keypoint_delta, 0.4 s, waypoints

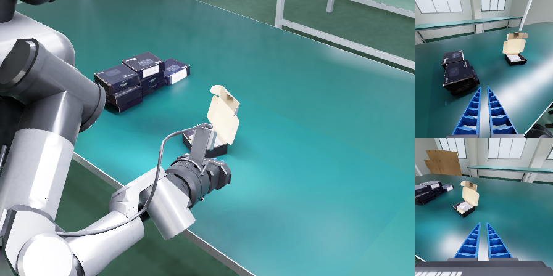R 21 729 875, 36 37 86, 92 -1 -39, 14. L -350 735 1228, 87 38 31, 34 0 -94, 13. Camera 878, 0 60 80, 100 0 0

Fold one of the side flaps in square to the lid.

R528504558500515491475515504 L611503530495515468512514446
